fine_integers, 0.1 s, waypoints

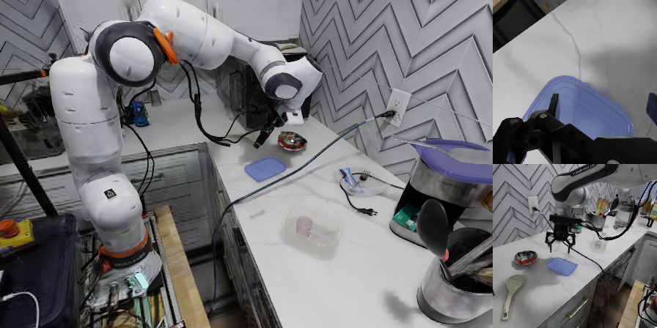R 511 148 121, -29 41 -86, 74 67 7, 86. Camera 114 -558 577, 36 74 -57, 90 -44 -1
51067,14838,12108,-10571,-24493,-3752,8573

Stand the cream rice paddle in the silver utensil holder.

54290,22311,10599,-10223,-23728,-3434,8610
